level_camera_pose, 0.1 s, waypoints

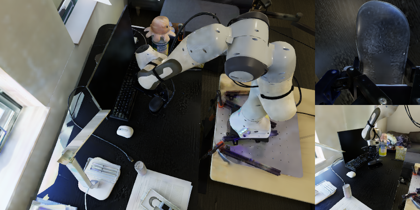R 20 1012 561, 24 94 -24, -74 34 58, 67. Camera 1102, 1 89 46, 100 -1 0
R505753390524594476426534558067

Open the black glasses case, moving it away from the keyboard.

R508753378533582452453558566027
